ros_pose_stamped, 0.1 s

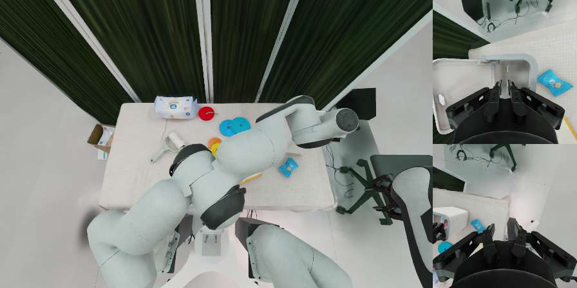R 189 -545 300, 0 0 -100, -98 -22 0, 50. L 497 -422 159, 33 -13 -94, -94 8 -34, 16. Camera 129 -9 889, 36 2 -93, 5 -100 0
right_pose: {position: {x: 0.1890, y: -0.5446, z: 0.3005}, orientation: {x: 0.781, y: -0.625, z: -0.001, w: 0.002}}
right_gripper: {position: 0.0498}
left_pose: {position: {x: 0.4967, y: -0.4224, z: 0.1592}, orientation: {x: -0.658, y: 0.732, z: -0.160, w: 0.079}}
left_gripper: {position: 0.0156}

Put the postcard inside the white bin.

right_pose: {position: {x: 0.1890, y: -0.5447, z: 0.3005}, orientation: {x: 0.781, y: -0.625, z: -0.001, w: 0.002}}
right_gripper: {position: 0.0500}
left_pose: {position: {x: 0.4948, y: -0.4215, z: 0.1642}, orientation: {x: -0.658, y: 0.732, z: -0.160, w: 0.078}}
left_gripper: {position: 0.0155}
